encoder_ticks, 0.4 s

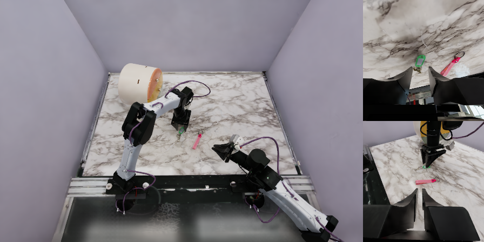R joints 40 2 0 -3 -12 -1, 156 -125 120, 61 79 -10, 79 -61 0, 13. L joints -37 127 100 -60 9 -24, 307 36 31, -4 -15 -99, -21 -96 15, 44. Camera -113 44 852, 49 -1 -87, -1 -100 0
2504,2074,2052,2010,1910,2034,13,1629,3493,3186,1369,2155,1779,44

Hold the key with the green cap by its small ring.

2504,2074,2052,2010,1910,2034,12,1599,3559,3318,1273,2101,1880,44
